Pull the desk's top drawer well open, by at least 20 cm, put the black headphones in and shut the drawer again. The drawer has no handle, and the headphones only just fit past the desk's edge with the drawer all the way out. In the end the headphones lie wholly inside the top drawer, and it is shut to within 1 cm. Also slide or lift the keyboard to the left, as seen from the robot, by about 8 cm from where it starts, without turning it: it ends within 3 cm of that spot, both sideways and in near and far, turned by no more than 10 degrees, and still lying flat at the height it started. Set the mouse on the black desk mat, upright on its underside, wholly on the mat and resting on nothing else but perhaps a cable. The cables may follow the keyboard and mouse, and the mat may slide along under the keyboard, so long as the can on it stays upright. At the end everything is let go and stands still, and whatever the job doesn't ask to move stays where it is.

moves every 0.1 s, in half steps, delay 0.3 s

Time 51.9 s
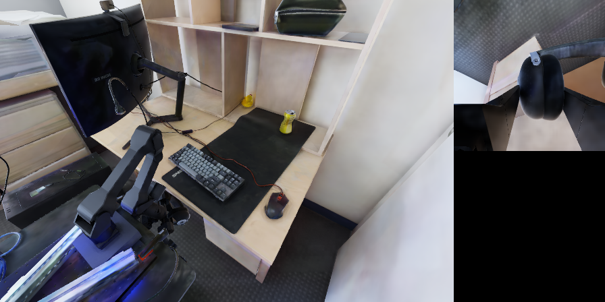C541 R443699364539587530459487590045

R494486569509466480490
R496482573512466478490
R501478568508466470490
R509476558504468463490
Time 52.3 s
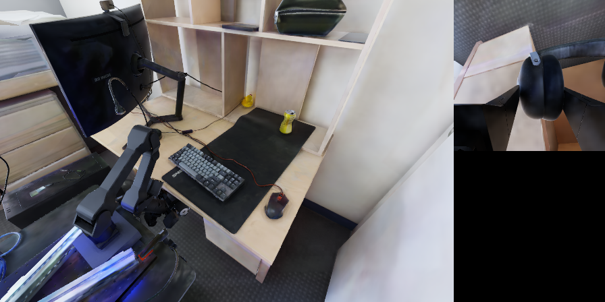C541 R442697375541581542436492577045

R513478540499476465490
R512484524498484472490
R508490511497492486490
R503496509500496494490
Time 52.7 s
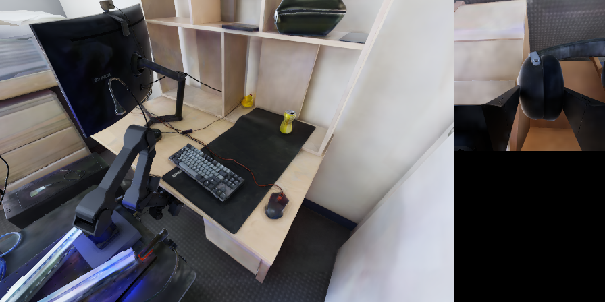C541 R442693387545571554420505560045

R500498506
R500498506
R500496506
R498498507
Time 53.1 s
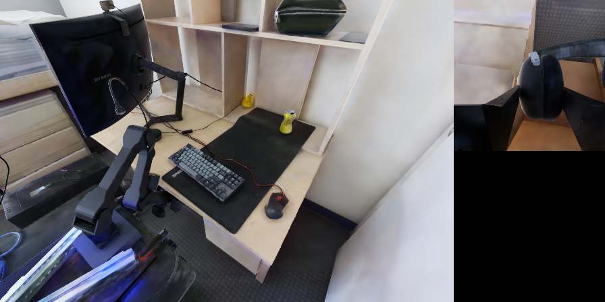C541 R444692388549568555418514556045

R500498506
R501496504
hold
hold
hold
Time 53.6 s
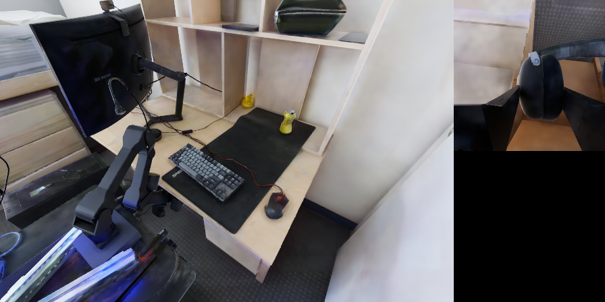C541 R443692389549567556418513556045

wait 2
R507500496500504500490
R516500493500508497490
R521500491499508496490
R521500491499508496490
R519500490499506496490
R516500493499506496490
R510500496
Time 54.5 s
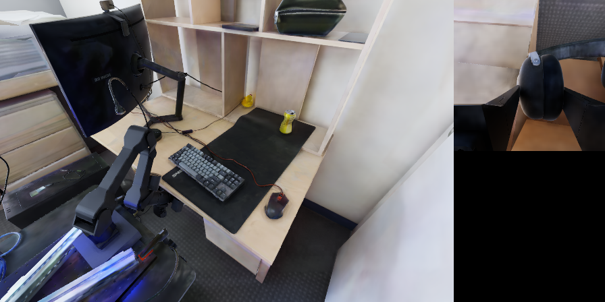C541 R446691388552566553421515559045

R506500497
R506500497
R504500496
hold
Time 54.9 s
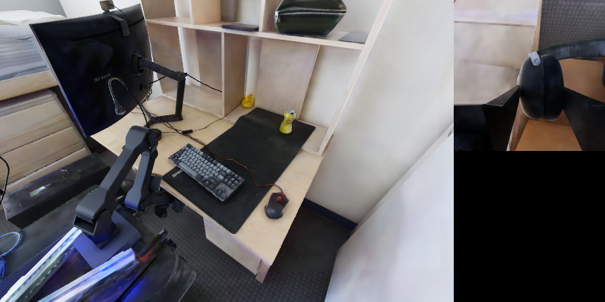C541 R448691387554566553422516560045

hold
R504500499
R504500499
R503500497
hold
R503500497
hold
R503500497
R503500497
R496498490501508504490
R489498483504512510490
R485496476501514513490
R484498471495514513490
R485498473491512511490
R488498476493510510490
R488500479491506508490
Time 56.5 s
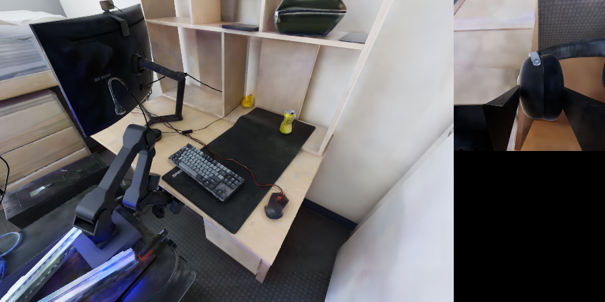C541 R446690385553568550425510566044

R489500480490504507490
R489500480489502505490
R492500480489504505490
R492500483489502505490
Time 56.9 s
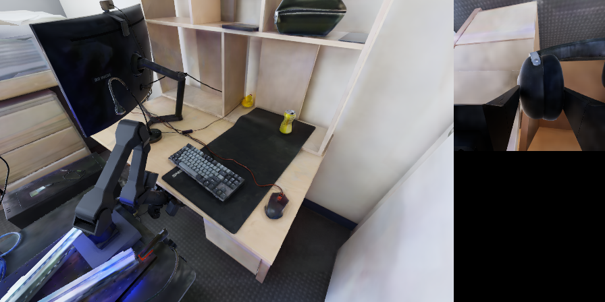C541 R444689382552573544428508569044

R492500486490502507490
R492500483489502505490
R493500481489502505490
R490502481489500505490
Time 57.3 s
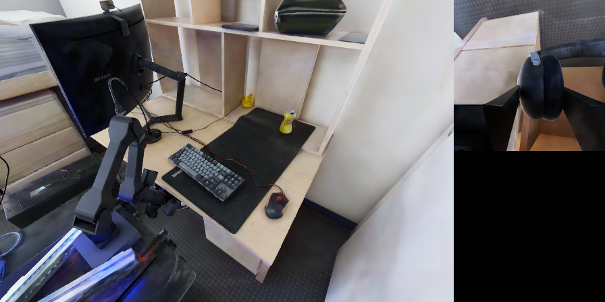C541 R442689380549578539429510570044

R492500483489500505490
R492500483489500505490
R492500483489500505490
R493502481489500505490
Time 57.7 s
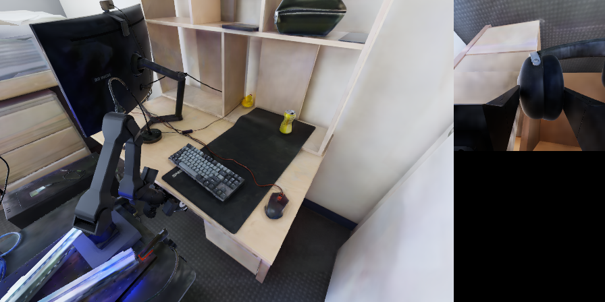C541 R441689378547581534429512569044

R495500486490502507490
R492500486489500505490
R490500484489500505490
R492500483489500505490
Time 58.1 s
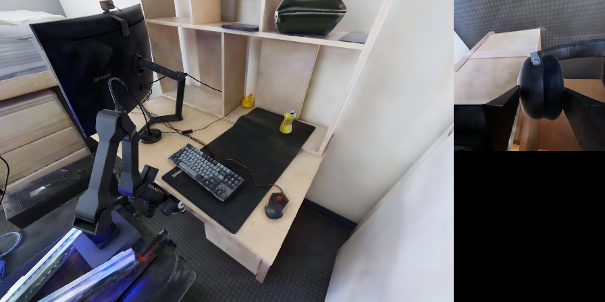C541 R439688376544585530428513568044

R493500484489500505490
R493502484487500507490
R492500483489500508490
R492500483490500507490
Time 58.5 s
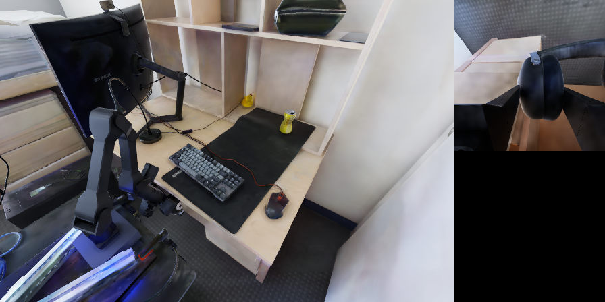C541 R438688375541588524427515567044

R490502481487500507490
R492500483487500507490
R492500483489502508490
R489500480489504508490
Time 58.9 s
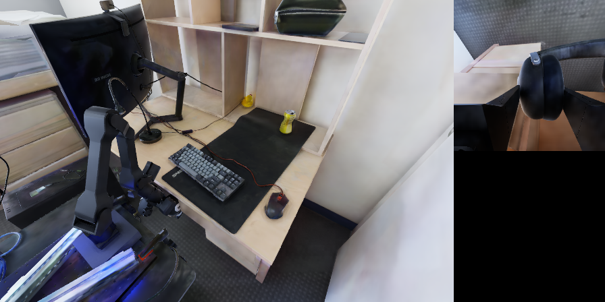C541 R437688373537591519426516566044

R489502480489502508490
R491502479487504510490
R490500481489506508490
R489500480490508510490
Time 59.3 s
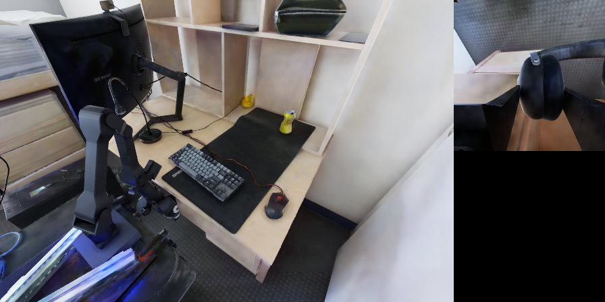C541 R436687371532594513426517565044

R488502479490510510490
R488500481490508510490
R486500483491508508490
R482502493491492508490
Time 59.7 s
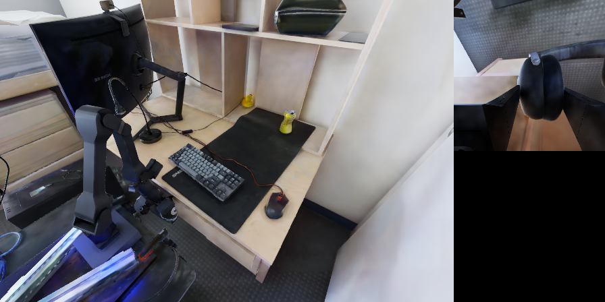C541 R434687369527596507428516567044

R477502505491476505490
R480502508493472504490
R481500512496476504490
R489500508498488504490
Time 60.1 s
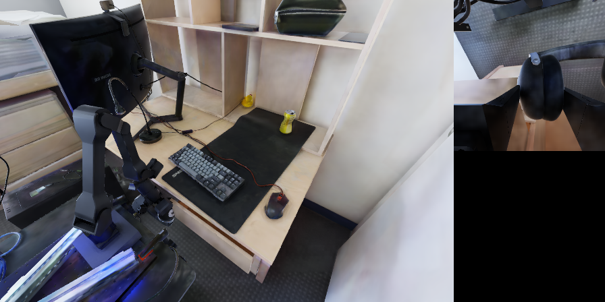C541 R432687367523597501427517566044

R493500501
R496500498
R496500498
R496500501
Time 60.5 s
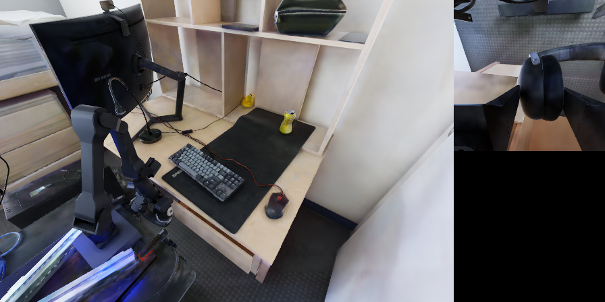C541 R429687368522598500419518555044

R496502498
hold
hold
hold
hold
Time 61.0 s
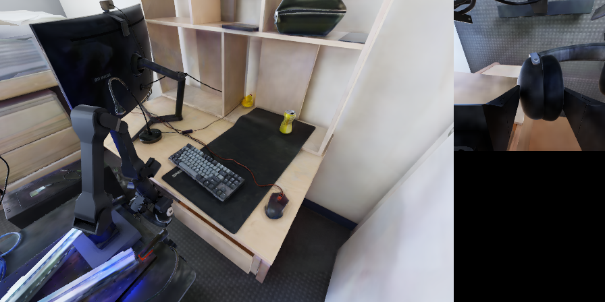C541 R429687368521598500419517555044

R494496506507502507490
R488490511512502513490
R487484515518502519490
R486480517521502519490
R490472513524504522490
R496466507525504523490
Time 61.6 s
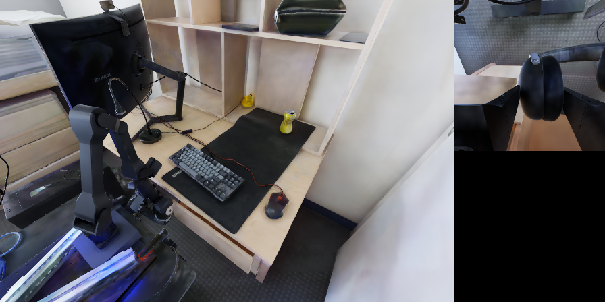C541 R428686369516599505419510558044

R494466503522506526490
R487468501516506529490
R474468502511504531490
R467468506509500533490
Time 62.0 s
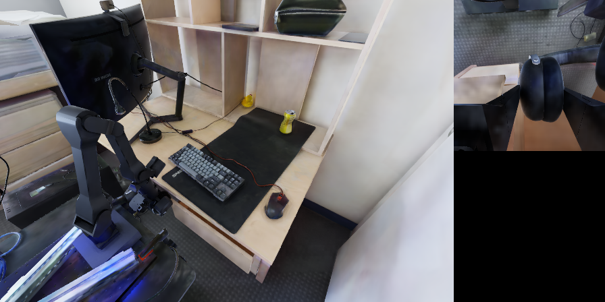C541 R425681371500598521421488560044

R466470505502494528490
R469470499498492521490
R470468495494488514490
R473466492494488511490
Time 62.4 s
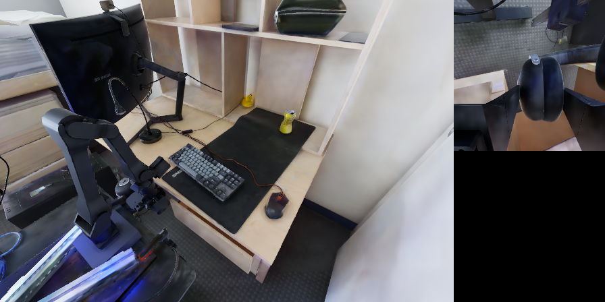C541 R420675372480594528428467561044

R476464495494488508490
R480462500497490506490
R484458504497492503490
R489456505
